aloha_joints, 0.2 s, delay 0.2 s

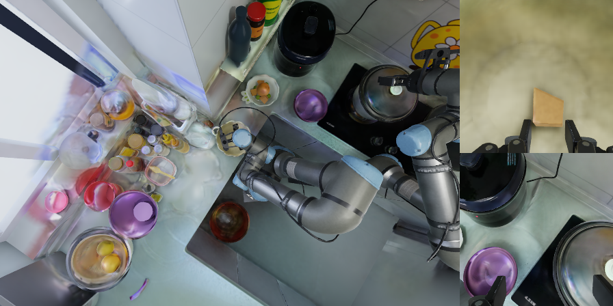R joints -73 -55 -112 -77 83 15, 378 -272 428, 48 0 -88, 0 -100 0, 88. L joints -37 -69 -161 -34 82 311, 276 295 29, 19 3 -98, 96 20 20, 38. Camera 79 353 1202, 10 -1 -100, -9 -100 0
[-0.644, -1.196, -2.804, -0.596, 1.425, 5.430, 0.43, -1.282, -0.957, -1.946, -1.352, 1.447, 0.255, 1.00]

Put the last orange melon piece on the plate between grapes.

[-0.642, -1.196, -2.804, -0.596, 1.425, 5.434, 0.30, -1.282, -0.957, -1.946, -1.352, 1.447, 0.255, 1.00]
